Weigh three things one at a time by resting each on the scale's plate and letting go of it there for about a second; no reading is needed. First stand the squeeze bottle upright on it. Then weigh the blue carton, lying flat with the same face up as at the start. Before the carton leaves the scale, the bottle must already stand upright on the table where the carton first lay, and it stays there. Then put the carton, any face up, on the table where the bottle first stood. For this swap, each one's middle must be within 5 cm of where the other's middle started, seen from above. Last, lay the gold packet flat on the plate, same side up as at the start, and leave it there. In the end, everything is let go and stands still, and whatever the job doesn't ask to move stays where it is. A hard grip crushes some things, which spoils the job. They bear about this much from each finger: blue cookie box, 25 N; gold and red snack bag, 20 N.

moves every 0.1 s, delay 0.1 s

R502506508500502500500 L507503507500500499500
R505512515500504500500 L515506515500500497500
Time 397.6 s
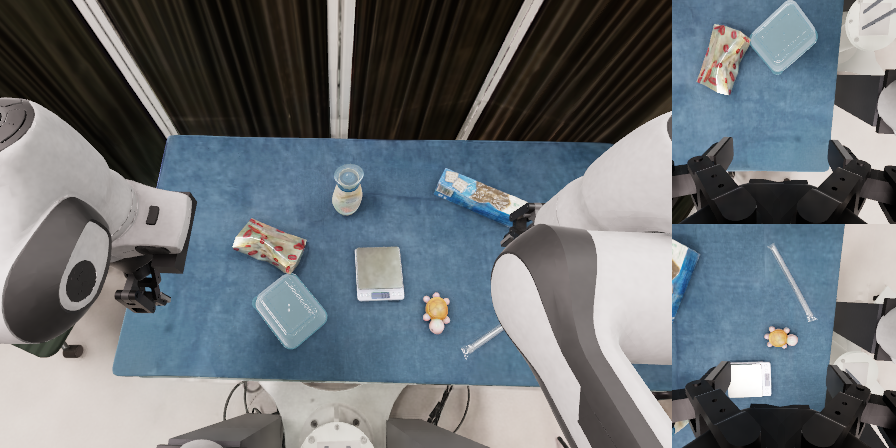C568 R561638284501600501497501400085e555554166 L436640287501600498497498400085e431554171

R508520526500506500500 L525510525500499495500
R511527533499508500500 L534514532500499493500
R513531536498509500500 L537516535499499493500
R514533539497510500500 L539517537498498493500
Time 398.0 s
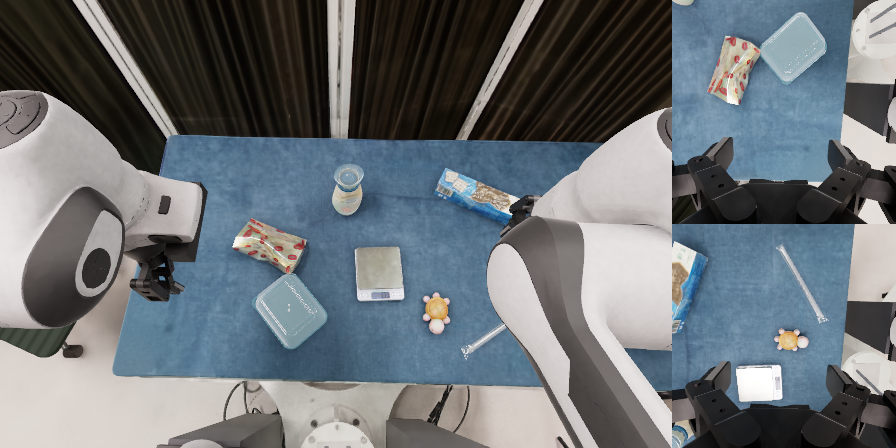C568 R563641290501600503493503400085e555552171 L440641292505600500497500400085e431552175

R514533542497510500500 L539517538498498493500
R514533544497510500500 L540517540498498493500
R511526535497508500500 L532513531498498494500
R511526535497509500500 L532514531498498494500
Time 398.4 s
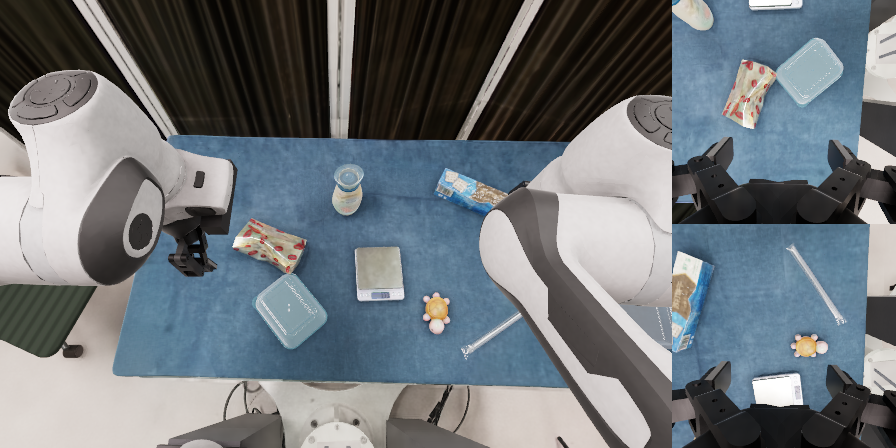C568 R566649300501600502485502401085e556548185 L450646302511599500497500400085e431548188

R512527536498509500500 L533514532499498494500
R513529540498510500500 L537515536499498493500
R511525533498508500500 L531513529499498494500
R512527534498508500500 L532514530499498494500
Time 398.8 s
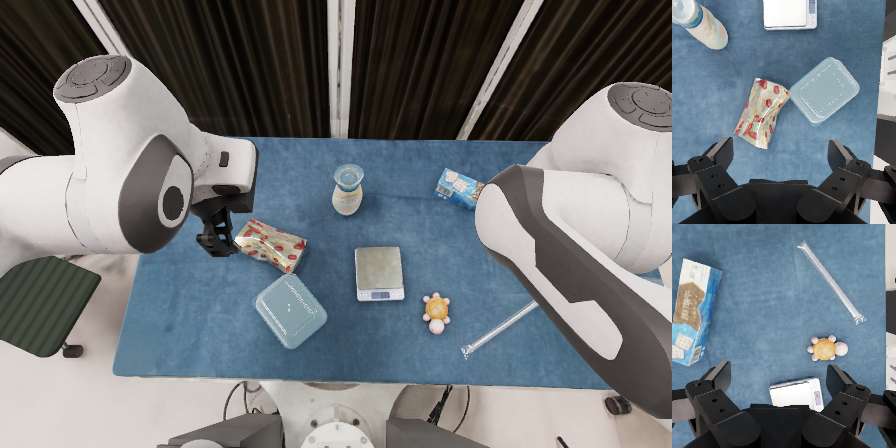C568 R568656309500600502478502403085e557546198 L458649310516599500498500400085e432547198

R512528536498509500500 L534514532499498493500
R513530540499510500500 L538515536499498493500
R511525533499508500500 L531513529499498494500
R512527534499508500500 L532515531499498494500
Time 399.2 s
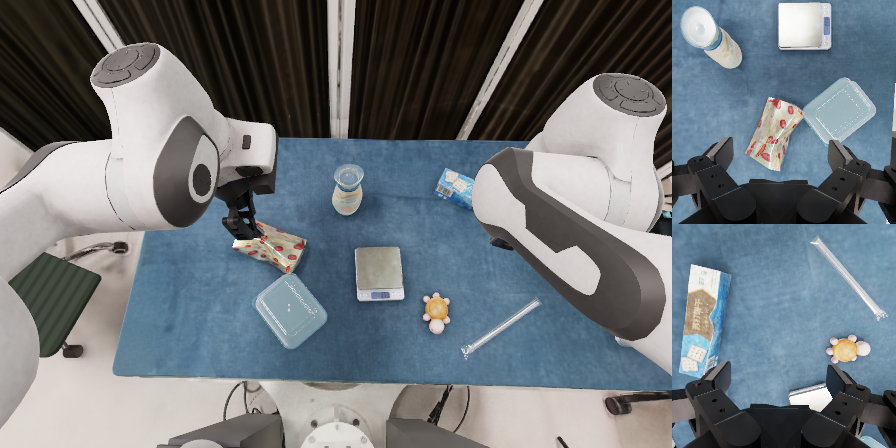C568 R571662317500600501471501404085e558547210 L466652318521598500499500400085e434546208

R512528535499508500500 L533516533499498493500
R513528536499509500500 L535515534500498493500
R514531539498509500500 L537518537500499493500
R514533541498509500500 L539519538500500492500
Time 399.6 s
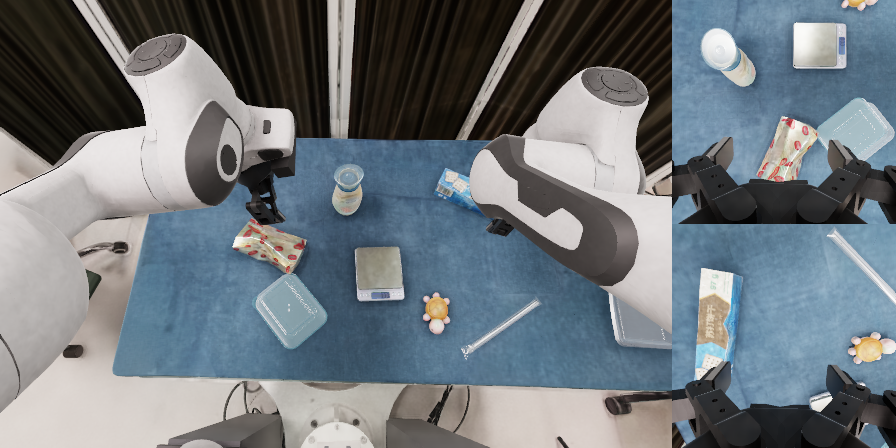C568 R574668325500600501465501407085e560549221 L474655326526596501502500400085e436547218

R512530537499508500500 L534518533500500493500
R512530538499509500500 L533519534500500493500
R512530538499509500500 L533520534500500493500
R510524530499507500500 L526516527500501494500
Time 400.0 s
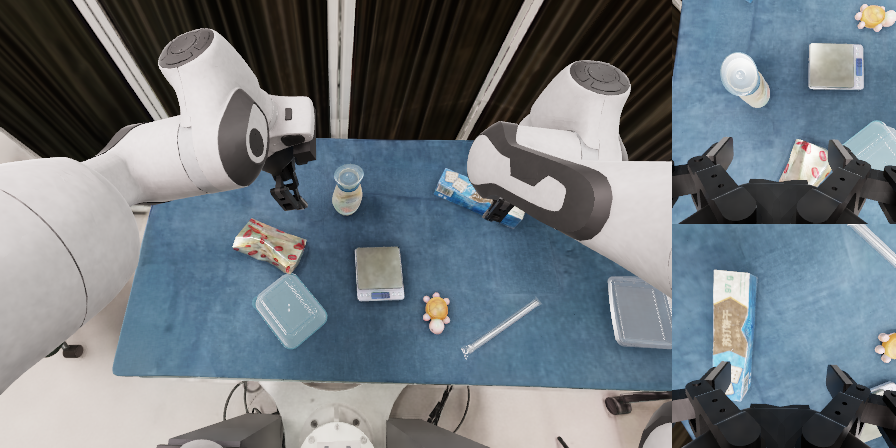C568 R577675334500600500458500409085e562553232 L483659334532595501503500400085e439550229

R510524530499505500500 L526517526500501496500
R509523528500504500500 L525517525500501497500
R508519524 L522514521501501497500
R508518522 L522514520
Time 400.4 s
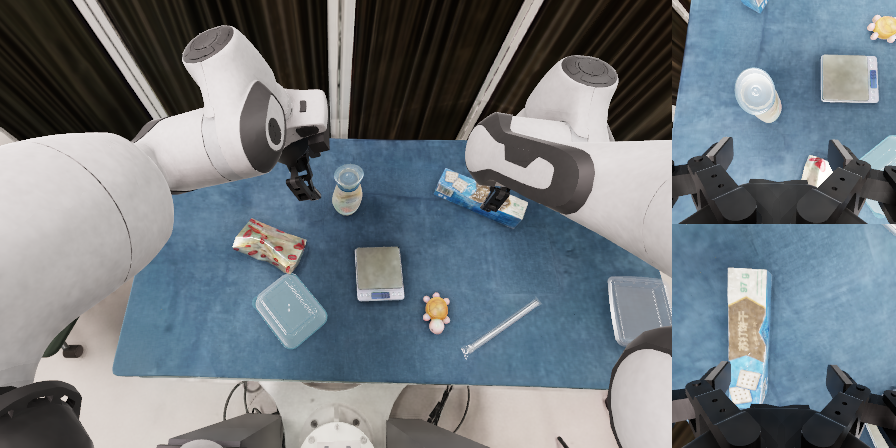C568 R579680341500600500455500411085e563556240 L489663341534594501503500400085e441553236

R507517520 L519513517
R507516519 L518512516
R505514516 L515510513
R505513514 L514509511
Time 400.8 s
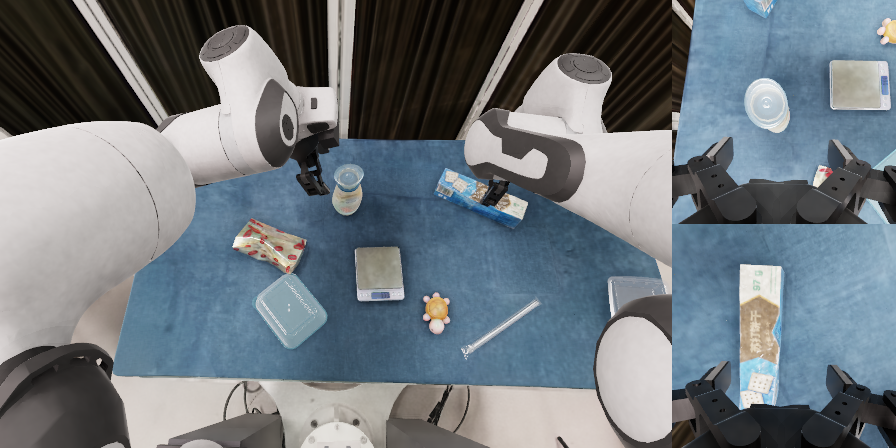C568 R580683345500600500454500411085e564559245 L492666345535594501502500400085e443555241

R505512513 L513509510
R505512513 L513508510
R505511512 L512508509
R505512512 L512508509
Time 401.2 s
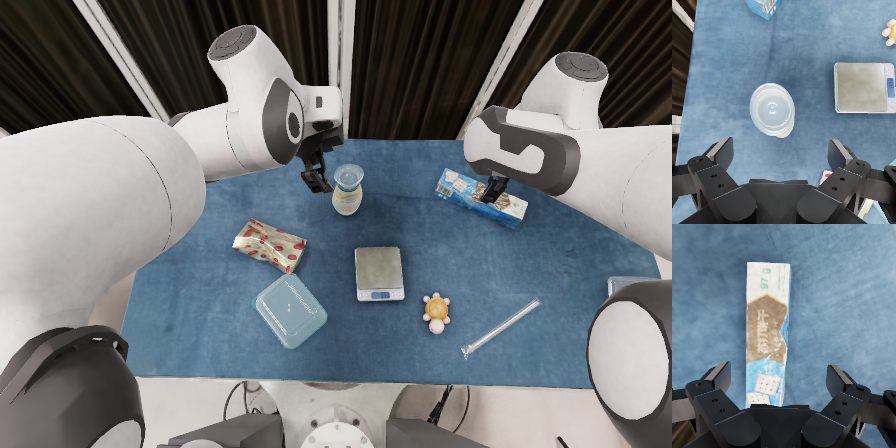C568 R581685348501600500454500411085e564561247 L494668347535594501501500400085e444556244

R504512512 L512509509
R504510510 L511508507
R503509508 L510506506
R503508506 L508505504
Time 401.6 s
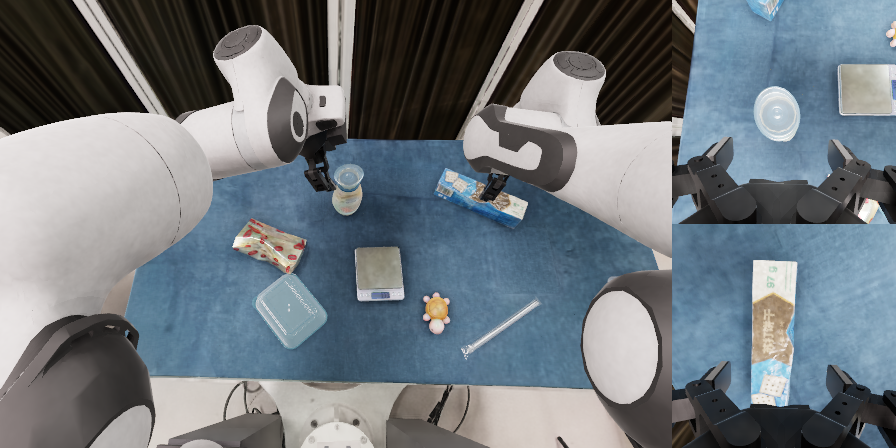C568 R582686349501600500454500411085e565562249 L495669348535594501501500400085e444558245

R503507505 L507503504
R503507505 L507503503
R502506504 L507503503
R501505503 L506503502
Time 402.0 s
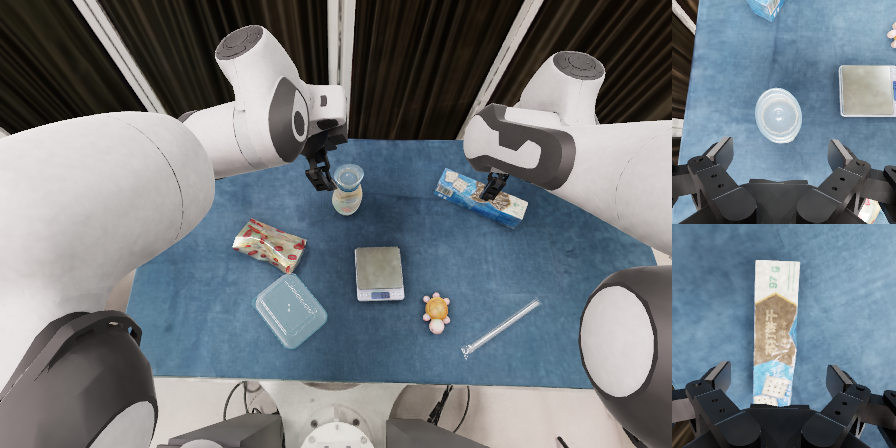C568 R582687350501600500454500411085e565563250 L496669348535594501501501400085e444558246

R500503502 L505503502
L503502501
hold
R499498500
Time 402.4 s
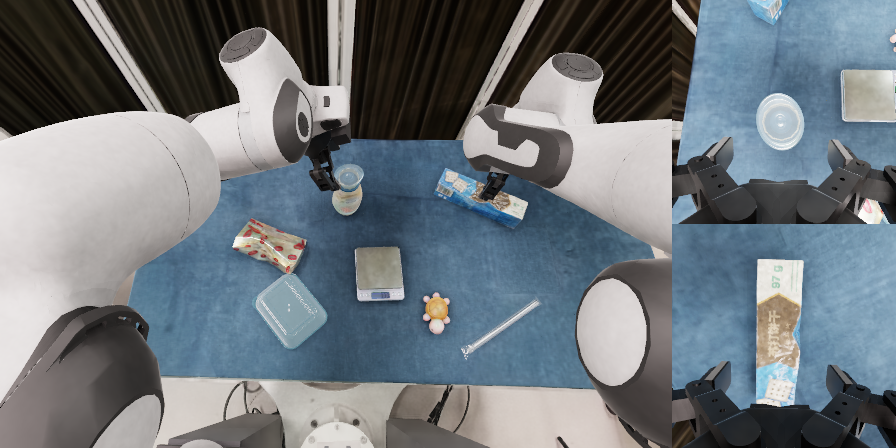C568 R582688351500600500453500412085e565564251 L498670349536593501502500400085e445559247

R499498499
R499498499
R499499498
R499499498
R499499498
R499499498
R499499498
R499499498
R499499498
R499499498
R499499498
R499499498
R499499498
R499499498
R500510499 L501507500
R500521499 L504514501
R500535500 L509526501
R501547502 L513536502
R501550504 L515541502
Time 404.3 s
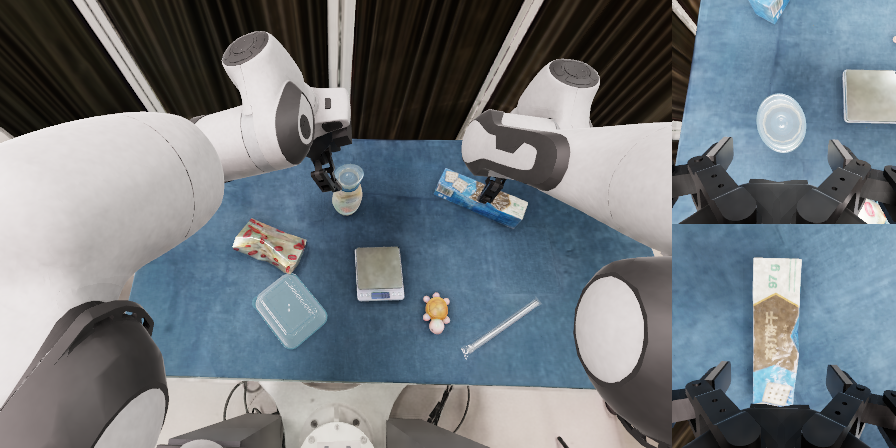C568 R582692350500600500453500412085e565565252 L498673349536593501503500400085e445560248

R501549505 L516541502
R501540506 L514535502
R502531507 L512529504
R502519508 L510521505
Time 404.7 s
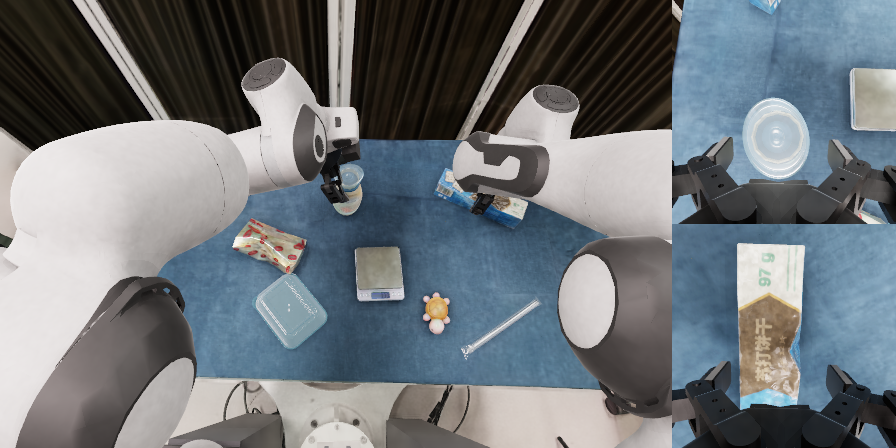C568 R582704349500600500453500412085e566569257 L502684348536593501504499400085e448563253

R502511509 L508516506
R502507509 L507510506
R502505509 L506507506
R502505509 L505505505
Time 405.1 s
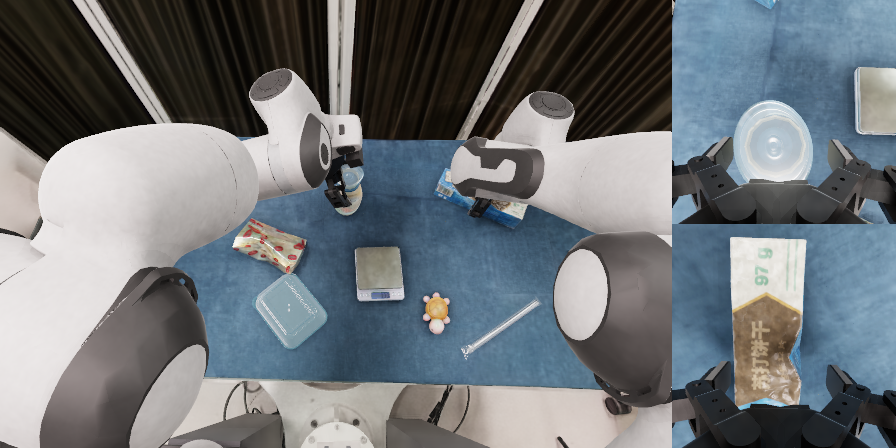C568 R582706349500600500453500412085e566571259 L503688348535594501504499400085e449565255

R502506508 L504504505
R501506507500499500460 L504504505501502499460
R501505504500499500460 L504504505501502499460
R501503502500499500464 L504504504501502500460
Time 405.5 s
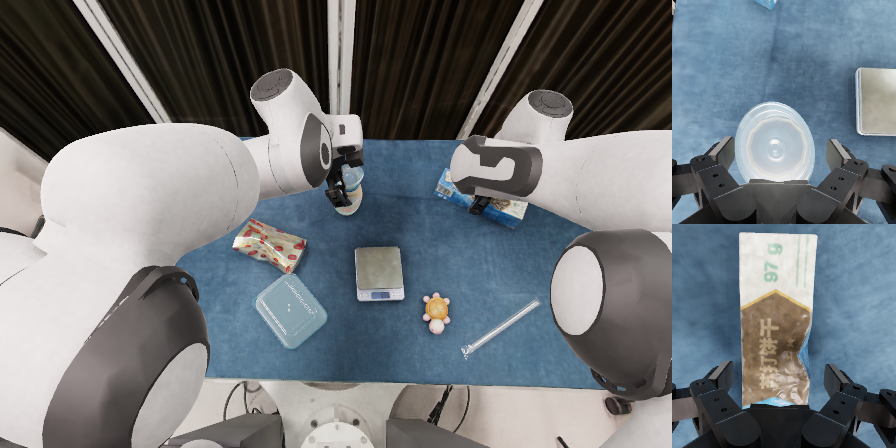C568 R583707351500600500452500412076e567572260 L504688349536593501504499400078e449565255

R500501501500499500474 L503503503500502500460
R500499500500499500484 L502502502500501500460
R500498499500499500493 L500500501500500500464
R500498498 L499500500500500500473
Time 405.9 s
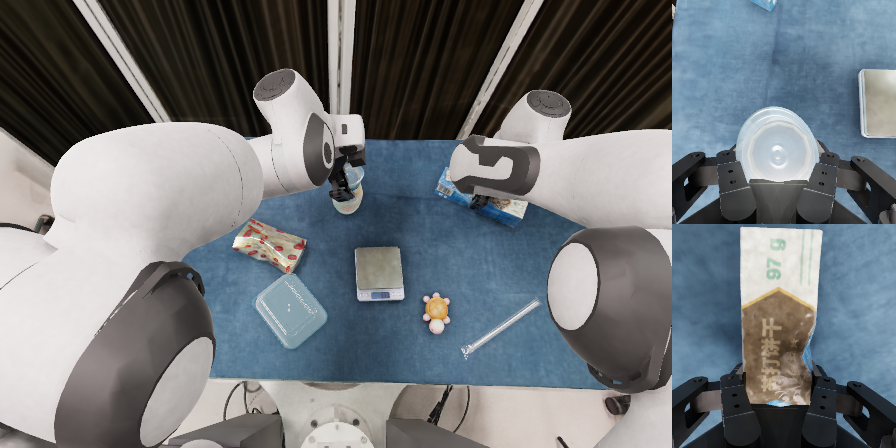C568 R583708352500600500453500412046e567573261 L505689350536593501503500400043e449566256

R500499498 L499500499500500500476
R500499498 L498500499500500500476
R500499497 L498500499500500500476
R500499497
R500499497
R500499497
R500499497
R500489497 L498491499
R500479497 L498483499
R500460497 L498467499
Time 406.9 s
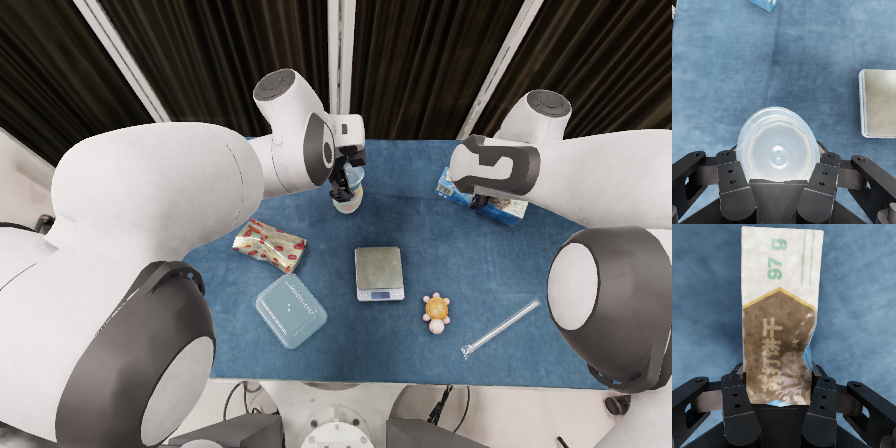C568 R583708352500600501453501412046e567572260 L505689350536593501502500400042e449566256

R500444496 L499450499
R500439495 L499444498
R500441494 L498444496
R500459493 L496460495
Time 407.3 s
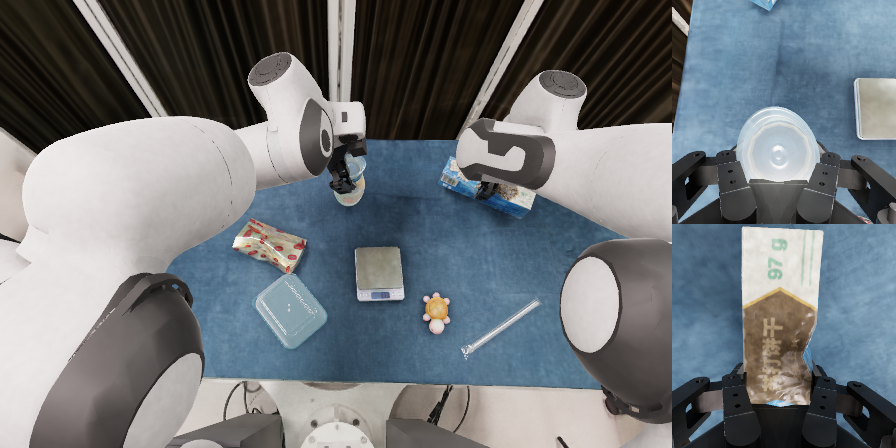C568 R583695353500600501454501411046e566568256 L506679351538593502501501400042e448564253

R500478492 L495476494498499503490
R500492492 L494489494498499503490
R500499492 L494495494497499504490
R500500492 L495496495498499504490
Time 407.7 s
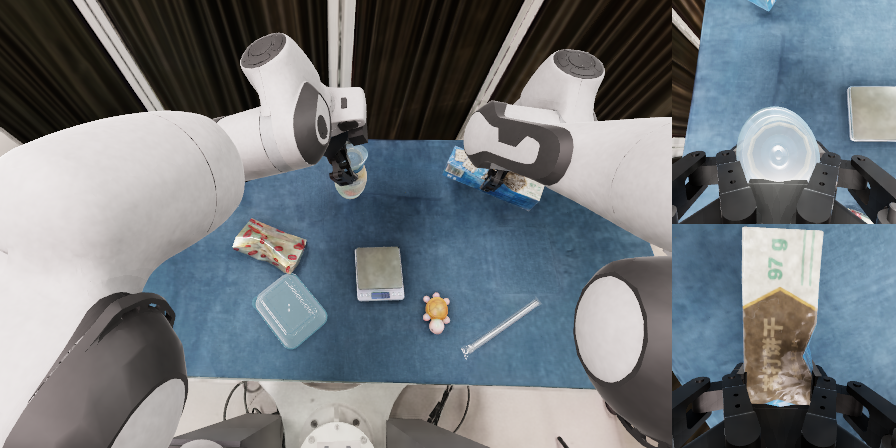C568 R583688353500600502454502411046e565564252 L506672351539592502501502400041e447561250

R500499494 L495495495498499504490
R500498495 L496494496499498503490
R500497497 L498494497
R500497498 L499495498
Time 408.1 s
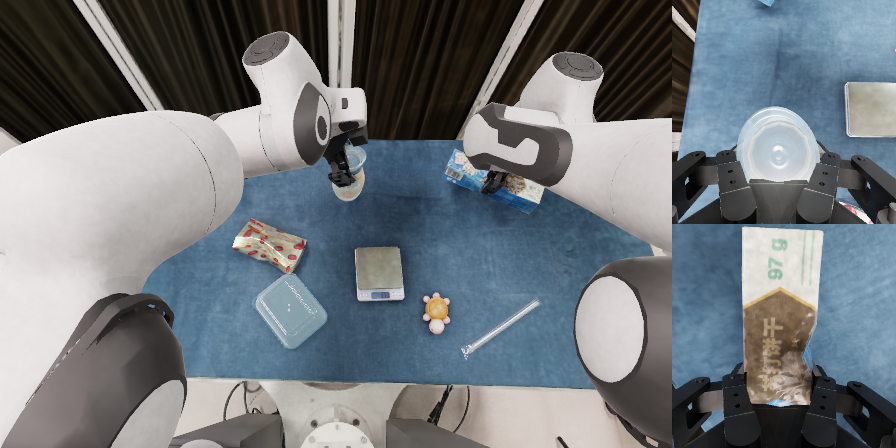C568 R583688352500600500453500411046e565564252 L505672350536593501502500400041e447561250

R500497498 L500497498
R500497499
R500498499 L500501498
L500502498
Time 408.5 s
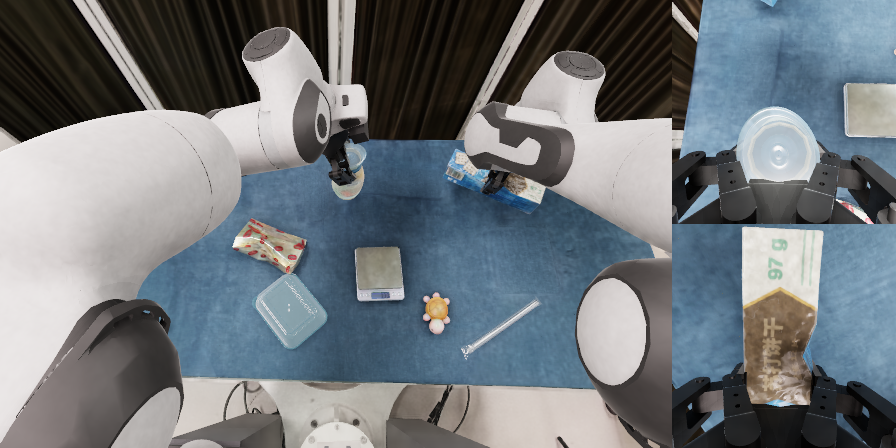C568 R583688351500600500453500412046e565564251 L505671350536593501503500400041e447560249

hold
hold
hold
hold
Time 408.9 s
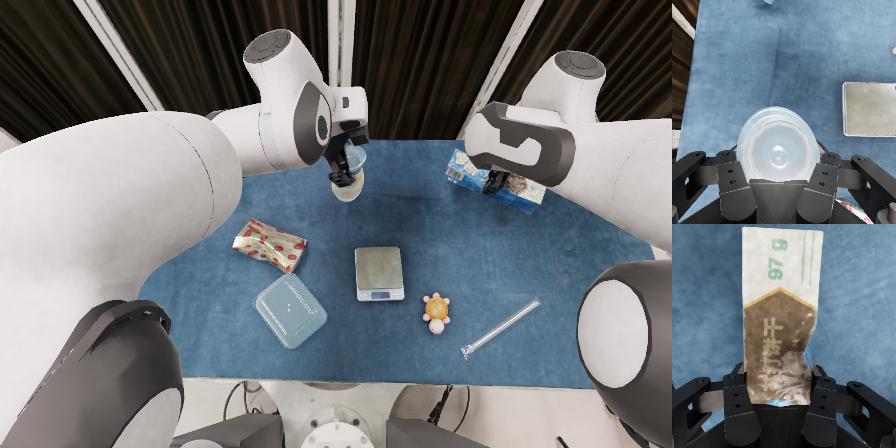C568 R583687351500600500453500412046e565563251 L505671349536593501503500400041e447560249

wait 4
R500499491500498500500 L504500492
R500498482500495500500 L508500482500498499490
R500496470500492500500 L514500469500496499490
R500493461501489500500 L519499459500494499490
R501491459502488500500 L521498455500494499490
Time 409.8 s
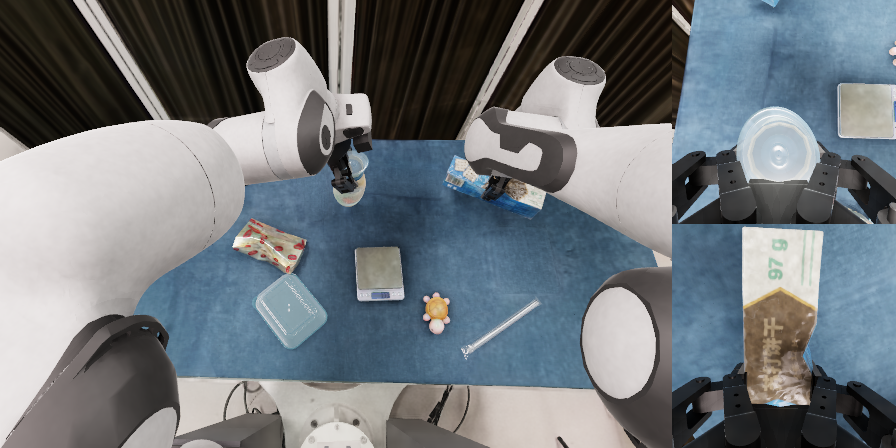C568 R582688346500600498457498410046e565562248 L506672345535594502504500400041e448559246

R501491454502487500500 L521497453500494498490
R501491451503486500500 L520496453500493498490
R501492451503486500500 L518496455500493497490
R500493450503486499500 L517496457500493497490
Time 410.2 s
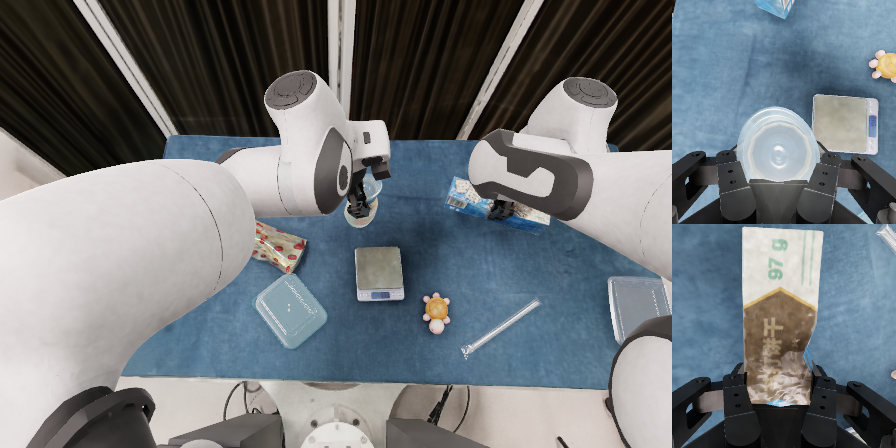C568 R581686334499600497468497405046e564556240 L512672332534594503509501400041e448555238

R499494449503486499500 L517497458500493498490
R498494451503485499500 L516497461500493498490
R498495450503485499500 L516498463500494498490
R498495450503485499500 L516498465500494498490
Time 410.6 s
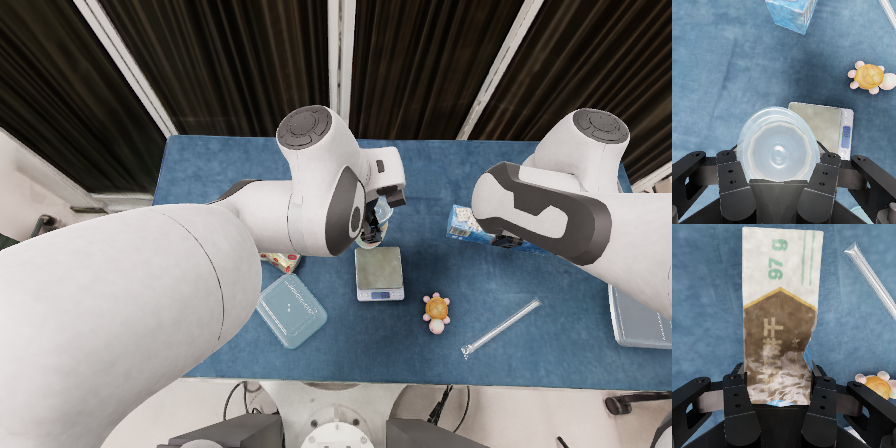C568 R580685319499600497480497402046e563551229 L517672320534594506514501401041e447552231

R499495453503486499500 L515498468499494498490
R499495454504486499500 L513506474499495498490
R500496458504486499500 L510512480500496497490
R501496465504488499500 L508515486500497498490
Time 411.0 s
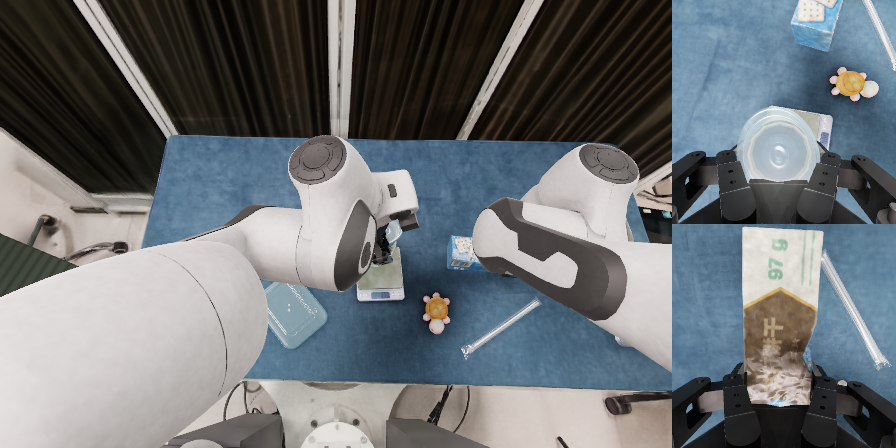C568 R578685305499600497492497400046e561548218 L520673311534594507518501402041e447550226

R501496470504491498500 L506518492500498498490
R502496476504494498500 L506518497
R503497481503496498500 L507518501
R505497486503496498500 L508516502
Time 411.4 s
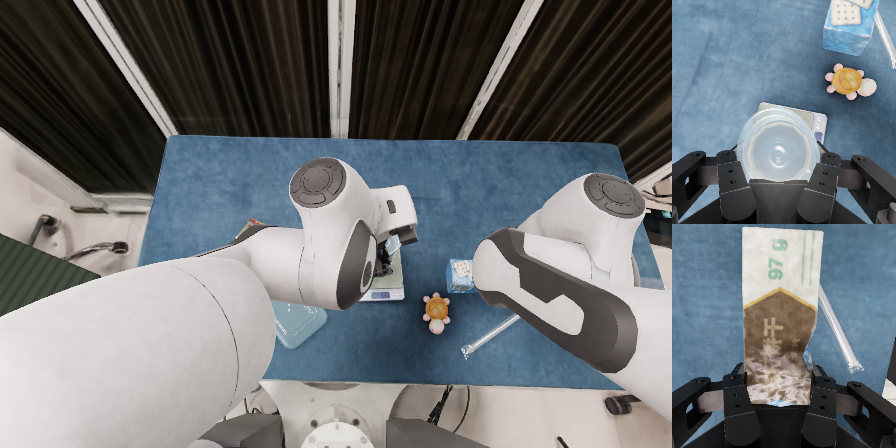C568 R576684295498600497499497400046e559547209 L520677308533594508520501402041e448550226

R506497490503497498500 L508515503
R507498493503497498500 L509514503
R507498494503498498500 L509514503
R507498495503498498500 L509513503
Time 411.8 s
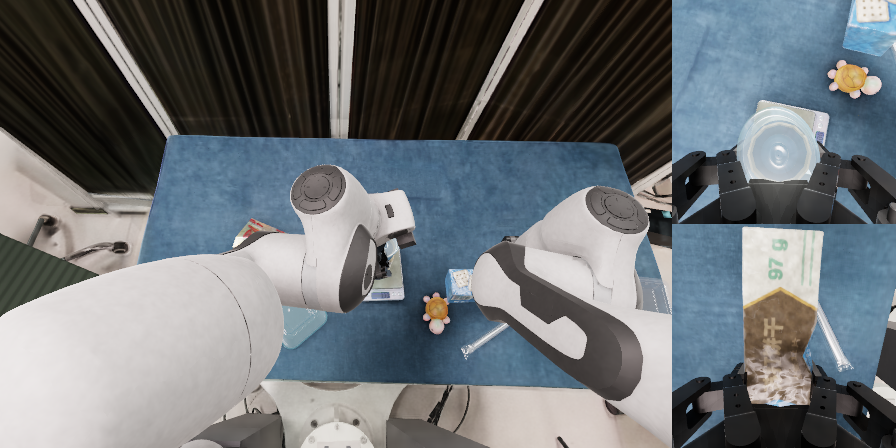C568 R576684291498600498500498400046e559546205 L520680308533594508521501402041e449551228

R508498498503498498500 L509513503
R508498500503498498500 L508512503
R508499502503498498500 L508509503
R508499503502498498500 L508507503
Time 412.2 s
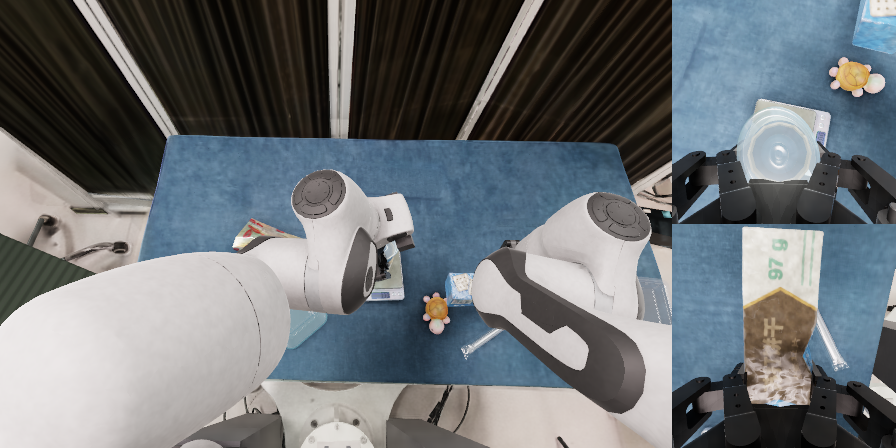C568 R575684290498600498500498400046e558546203 L520683307533594508521501402041e450552230

R508499503502498498500 L509505503500501498540
R508499504502498498500 L509504503500501498540
R507499503502498498500 L509504504500501498540
R505500502 L509504503499501498535
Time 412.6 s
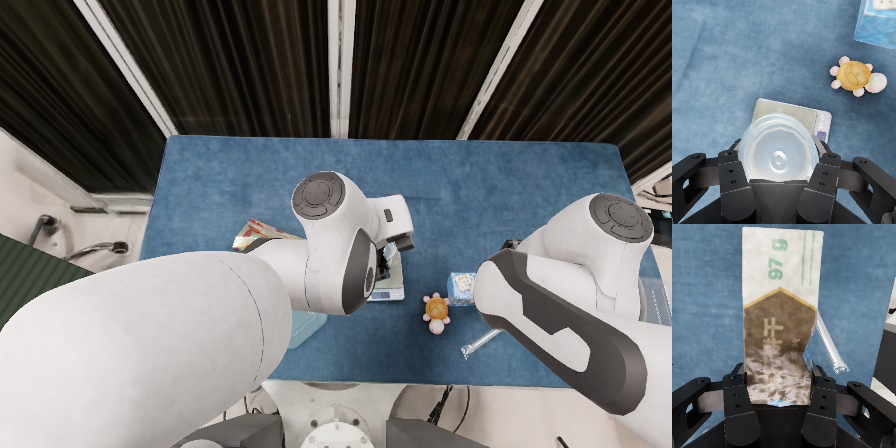C568 R577684290499600499501499400046e558546203 L520683307533594508521501402054e450552230

L508504503499501498526
L505504503499501498517
R498500500 L502504503500500499509
L500503503
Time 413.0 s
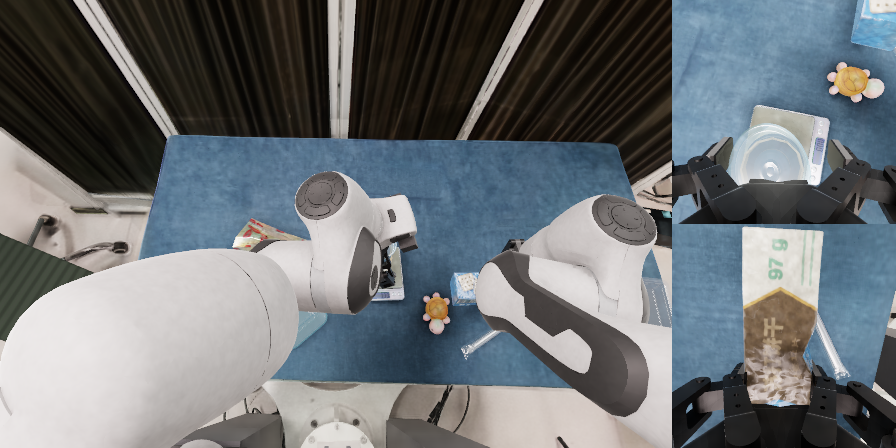C568 R578684290500600500502500400046e558546203 L522684307535593507520500402085e451553231

L499501502
hold
L499498500
L499498500
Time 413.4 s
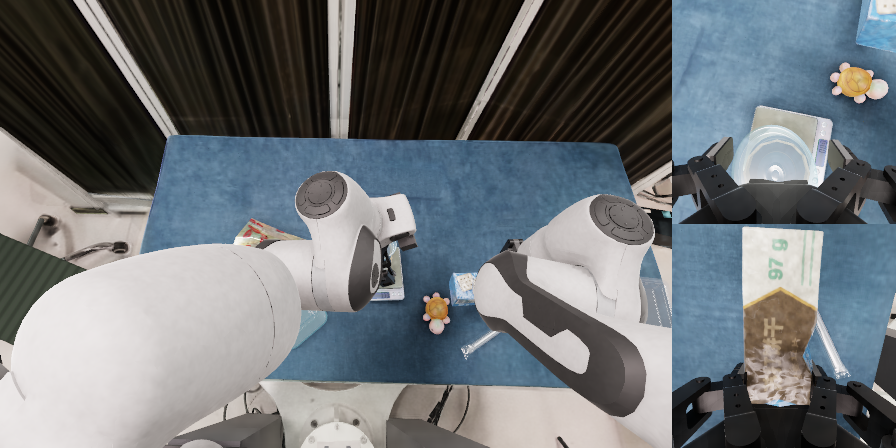C568 R578684290500600500503500400046e558546203 L522685308535593508521500402085e452553233

L499498499
L499499499
L499499499
L499499499
L499499499
L499499499
L499499499
L499499499
L499499499
L499499499
L499499499
L499499499
L498500498
L498500498
L499501498
L499500499
hold
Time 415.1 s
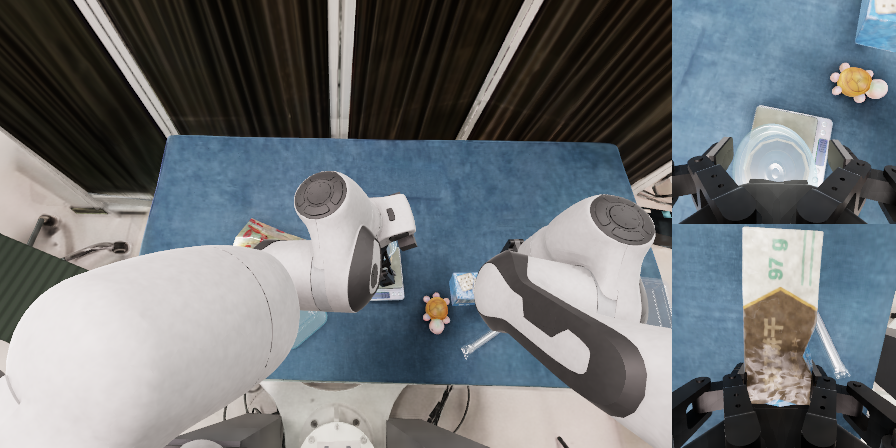C568 R578684290500600500502500400046e558546203 L522684308535593508521500402085e451553232

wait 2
L495500500
L490500501
L490500501499500500460
L492500501499500500460
L496500500499501500460
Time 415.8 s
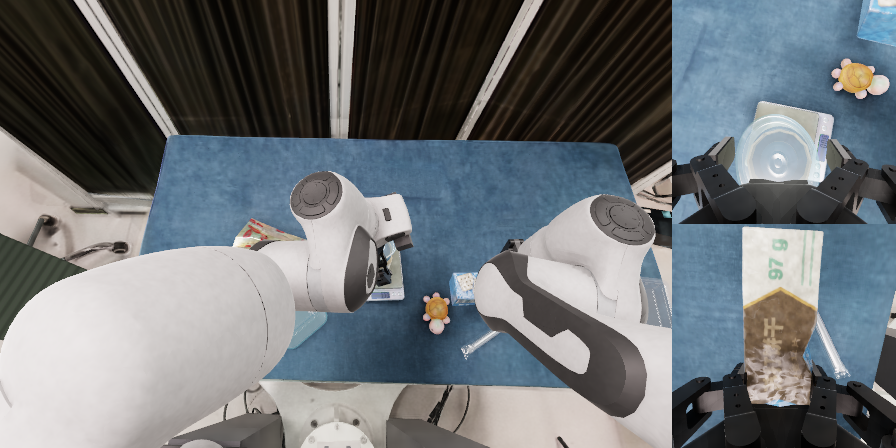C568 R578684290500600500502500400046e558546203 L520684308535593508521501402078e451553232

L499500499499501500460
L499500499499501500460
L499500499499501500464
L499500500499501500473
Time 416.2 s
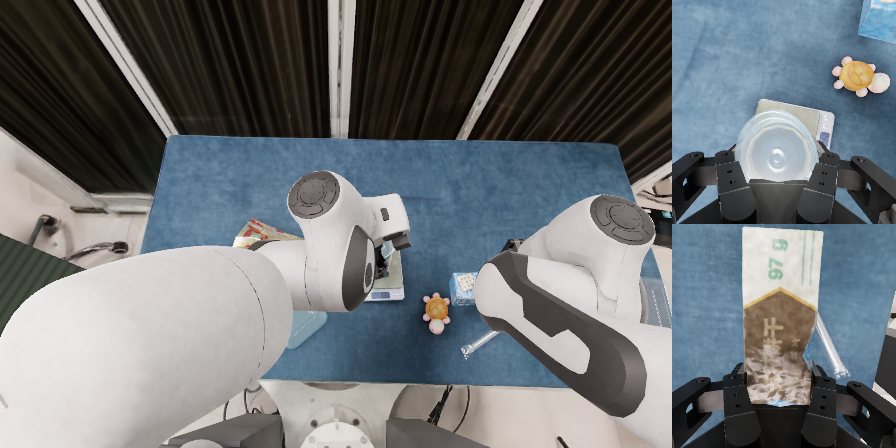C568 R578684290500600500502500400046e558546203 L519684308535593508521501402043e451553232

L499500500500500500476
L499500500500500499476
L499500500500500499476
hold
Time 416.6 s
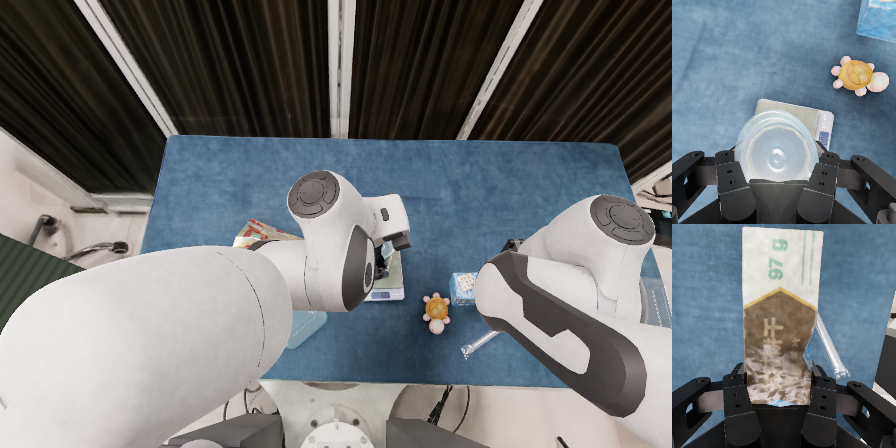C568 R578684290500600500502500400046e558546203 L519684308535593508520500402042e450553232

hold
hold
hold
L501489501
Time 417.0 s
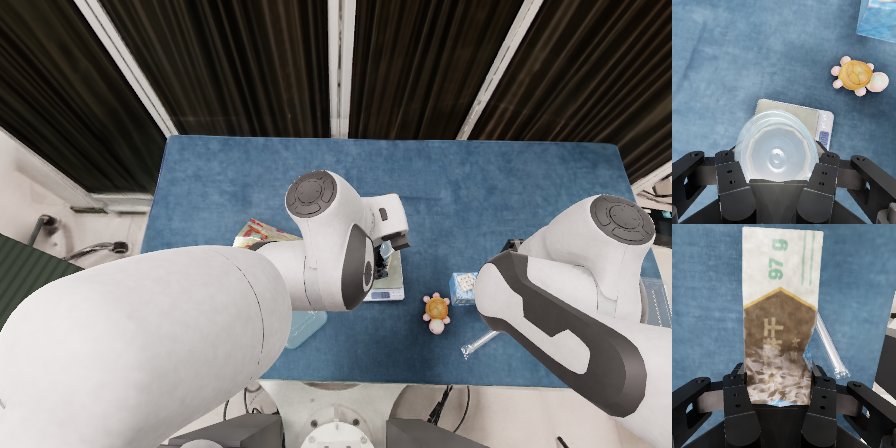C568 R578684290500600500502500400046e558546203 L519684308535593508520500402042e450552231

L502479501
L513464509
L524453517500498501490
L535459525500496501490
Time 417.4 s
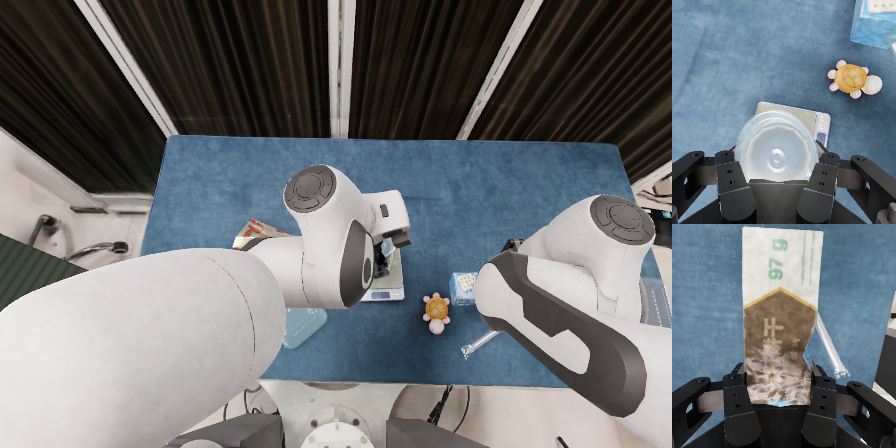C568 R578684290500600500502500400046e558546203 L520680309536593507519500402042e449552230

L542472531500495501490
L545487532500495501490
L536499525500496501490
L539506527499495501490
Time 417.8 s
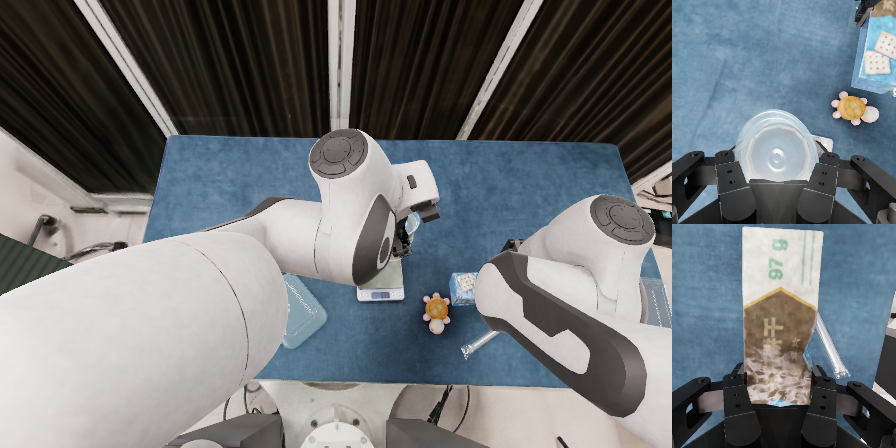C568 R578684290500600500502500400046e558546203 L529669315536593508522500402042e450552229

L541508530499495502490
L546506535500495502490
L540504530500496501490
L542504530500495501490
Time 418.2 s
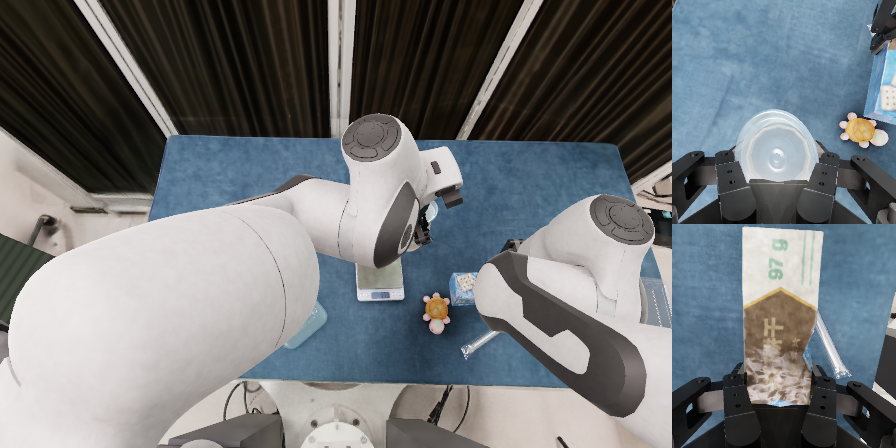C568 R578684290500600500503500400046e558546203 L538670321536593509525500403042e454555236

L543505531500495501490
L547504534500494502490
L540504529500495501490
L542505531501495501490
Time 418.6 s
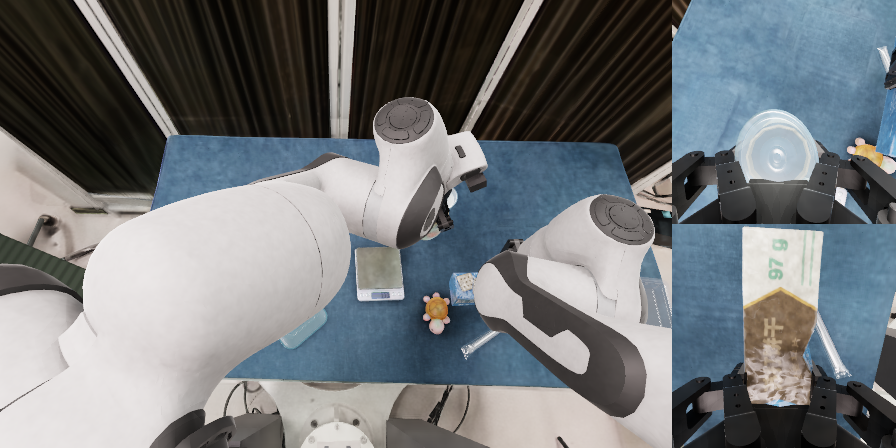C568 R578684290500600500503500400046e558546203 L548670327536593509528499404042e459560242

L543506532501495502490
L547506535501494502490
L540505530501495502490
L542506531501495502490
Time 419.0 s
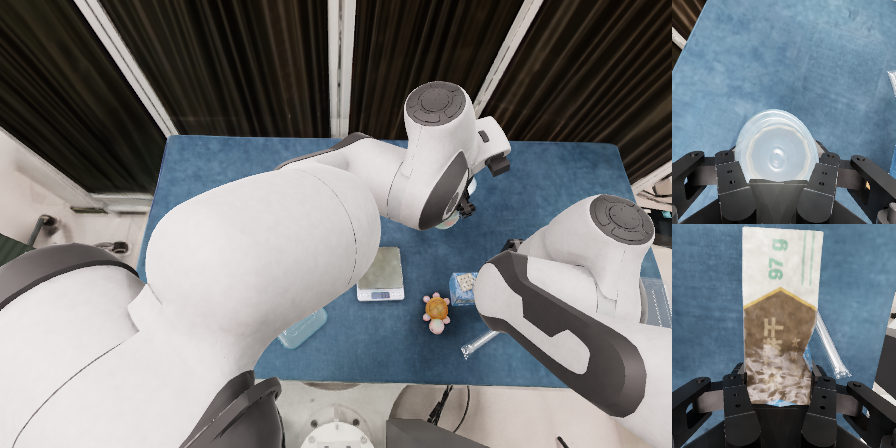C568 R578684290500600500503500400046e558546203 L558670334535593510531498405042e465565247

L544506532501495502490
L546506535502494502490
L550508537502495502490
L552511538502495502490
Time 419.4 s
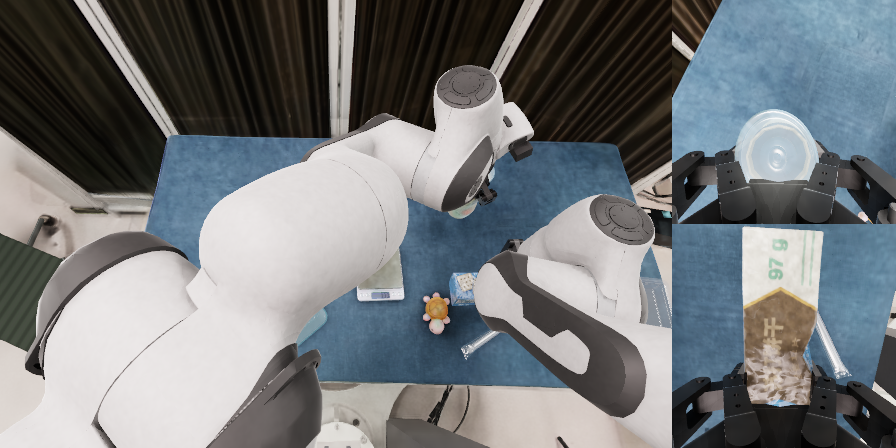C568 R578684290500600500503500400046e558546203 L567669340535593510534498406042e471573252

L546512533502495502490
L540522530503496501490
L535532527503497502490
L527540521503497502490
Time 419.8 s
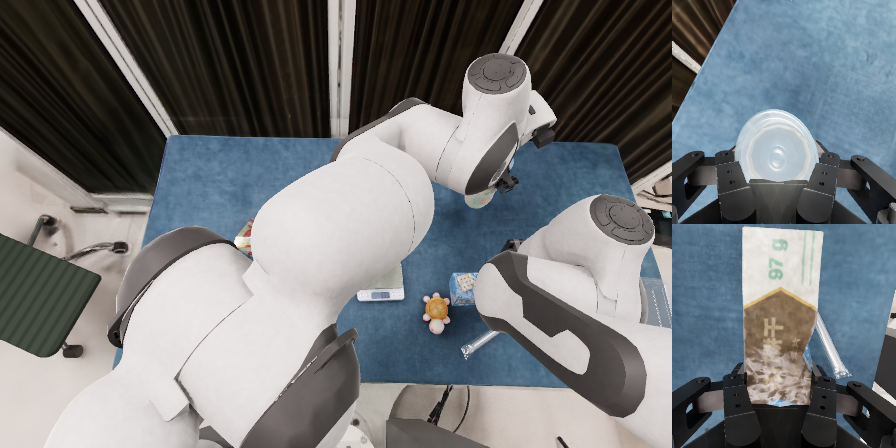C568 R578684290500600500502500400046e558546203 L577672347535593511535497406042e477583257

L520543517503497502490
L515540513503497502490
L513534511503497501490
L512525510504497501490
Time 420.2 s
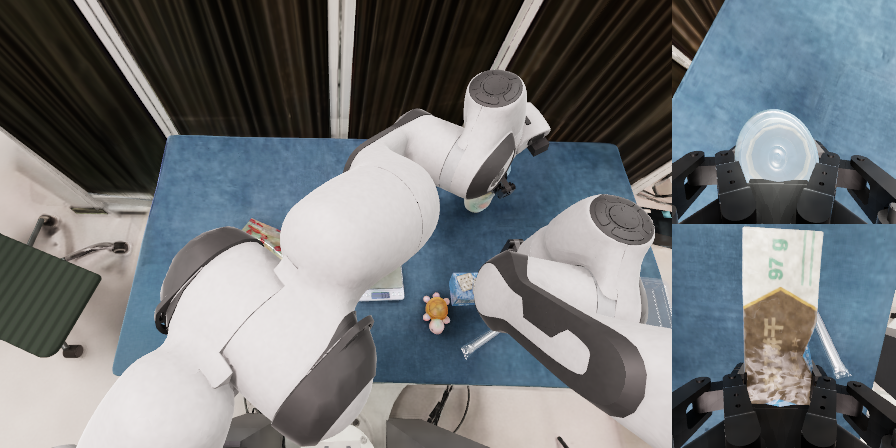C568 R578684290500600500502500400046e558546203 L580683349534594509536496407042e481592261

L512518509504497501490
L512511508505498501490
L511507507505498500490
L511504507505498501490
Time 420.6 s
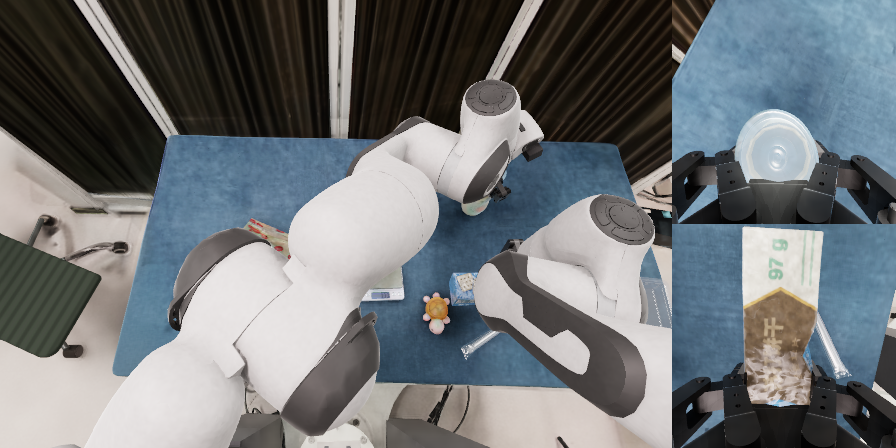C568 R578684290500600500502500400046e558546203 L581688350534594509536496407042e482596262

L510504506504498501490
L510504506504498501540
L509505506504498501540
L508505505504498501540
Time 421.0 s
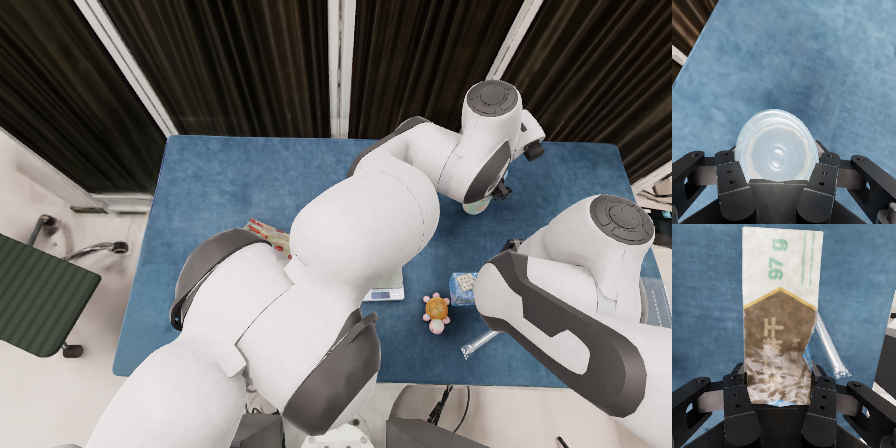C568 R578684290500600500502500400046e558546203 L582688351534594510536497407046e483596262

L506505503503498500534
L503505502501498500525
L499504501500499500517
L497502502500499500508
